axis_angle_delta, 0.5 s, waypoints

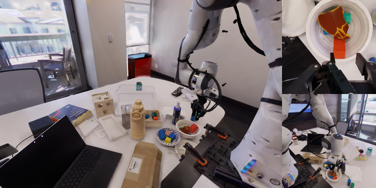R 321 -191 136, 1 5 -100, 83 -55 -2, 41. Camera 44 530 667, 65 -60 -48, -67 -74 1

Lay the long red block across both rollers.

position: -0.6 0.8 -1.6; rotation: -0.99 -0.08 0.08 10.3; gripper: 4.1
